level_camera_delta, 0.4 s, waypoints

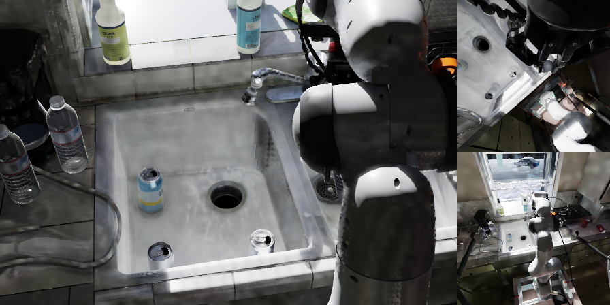R 209 670 752, -13 73 -67, 83 -29 -48, 30. Camera 890, 0 71 71, 100 0 0

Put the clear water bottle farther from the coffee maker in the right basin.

R564672529509483530490
